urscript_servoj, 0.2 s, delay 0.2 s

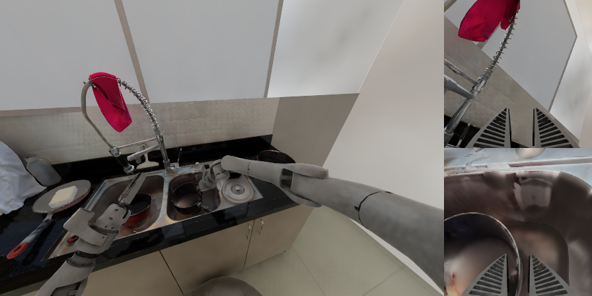R joints 13 -8 -85 -62 103 -36 -31, 623 163 -84, 40 38 -83, 45 -87 -18, 30. L joints 89 10 -29 -108 -64 -6 -57, 425 353 210, 85 -31 44, -50 -74 44, 34. Base. Camera 51 26 559, 87 0 -50, 0 -100 0
servoj([0.2341, -0.1425, -1.4794, -1.0889, 1.7918, -0.6301, -0.5472]) # right
rq_move(192) # right
servoj([1.5458, 0.1712, -0.5036, -1.8912, -1.1147, -0.1037, -1.0002]) # left
rq_move(183) # left
set_base([0.000, 0.000, 0.0000])

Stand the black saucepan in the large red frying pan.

servoj([0.2321, -0.1413, -1.4795, -1.0876, 1.7897, -0.6300, -0.5472]) # right
rq_move(255) # right
rq_move(180) # left
set_base([0.000, 0.000, 0.0006])
